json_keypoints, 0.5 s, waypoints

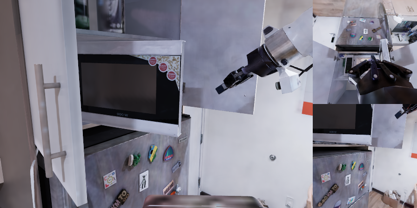R 312 125 153, 80 7 -60, -8 100 0, 0. Camera -20 723 243, 70 -69 -20, -70 -71 0
{"arm": {"points": [216.6, 117.4, 225.5, 313.1, 115.3, 153.4, 311.4, 135.5, 153.5]}}

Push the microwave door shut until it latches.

{"arm": {"points": [186.3, 197.4, 228.7, 284.8, 194.5, 159.5, 283.5, 214.5, 159.6]}}
